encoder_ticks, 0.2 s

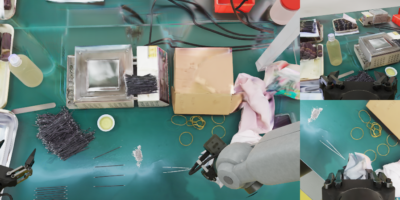R joints 63 60 -142 136 122 -10 24, 246 -208 102, 7 4 -100, 69 -73 2, 49. L joints 116 -68 -72 -137 -24 33 32, 300 322 215, 78 -24 -57, -29 -96 -1, 89. Camera 171 -24 1212, 24 -1 -97, -3 -100 0
2766,2727,435,3592,3434,1937,2324,49,3373,1272,1230,491,1779,2426,2411,89

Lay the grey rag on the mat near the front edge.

2695,2727,436,3580,3419,1980,2352,13,3373,1272,1230,491,1779,2426,2411,89
